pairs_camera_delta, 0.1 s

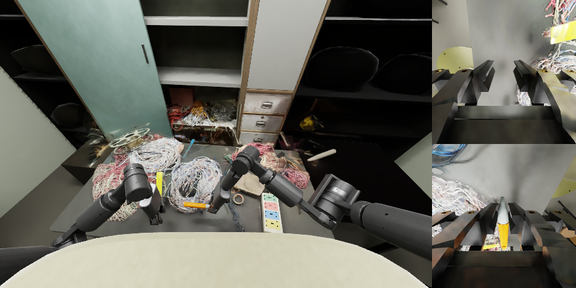R -25 298 700, -31 67 67, -10 68 -73, 17. L -258 337 689, 0 74 67, 1 -67 74, 34. Base. Camera 800, 0 -73 -68

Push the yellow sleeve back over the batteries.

R: position x=+5 y=-3 z=-1 rotation rx=+0.0 ry=+0.4 rz=-0.1 grip=-17 | L: position x=+0 y=+0 z=+0 grip=+1 | base forward=+0 left=+0 turn_left=+0.0
